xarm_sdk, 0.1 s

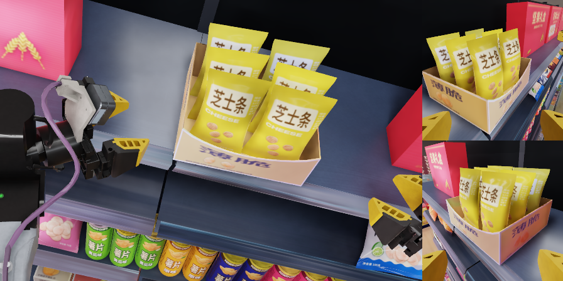R 280 -212 428, 65 76 -1, 76 -65 -1, 69. L 282 203 433, 59 -80 1, -80 -59 -1, 68. Camera -174 155 984, 64 -10 -76, 13 -96 24
right.set_servo_cartesian([280.2, -212.4, 428.1, -114.4, -89.2, -15.8])
right.set_gripper_position(630)
left.set_servo_cartesian([281.5, 203.3, 433.3, -42.1, -89.5, 168.5])
left.set_gripper_position(619)

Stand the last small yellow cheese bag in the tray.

right.set_servo_cartesian([280.3, -212.5, 428.0, -113.9, -89.2, -16.4])
right.set_gripper_position(632)
left.set_servo_cartesian([280.6, 210.0, 427.8, 120.3, -89.0, 9.2])
left.set_gripper_position(629)
